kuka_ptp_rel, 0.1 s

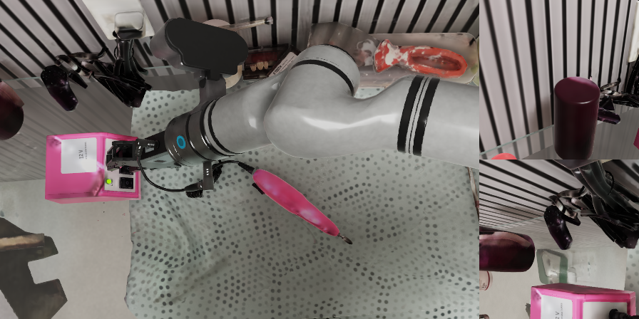R joints 69 109 -145 -67 -92 -36 232, 278 178 66, -2 67 -75, 5 -74 -67, 23. L joints 13 -114 22 78 106 102 -94, 241 409 97, 75 -34 -57, -40 -92 1, 66. Camera 149 -2 733, 20 5 -98, 1 -100 -5

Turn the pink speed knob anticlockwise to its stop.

R: PTP_REL {A1 -1.66, A2 0.78, A3 0.87, A4 1.03, A5 1.54, A6 0.49, A7 -3.85}
R: GRIP(24.3)
